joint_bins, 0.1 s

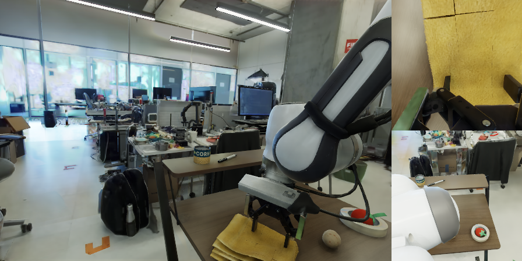R joints 23 48 -7 -108 11 157 71, 589 173 21, 2 1 -100, 90 44 2, 78. Camera 277 547 371, 89 -42 -17, -42 -91 5

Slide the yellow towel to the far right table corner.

127 133 128 139 128 122 128 221
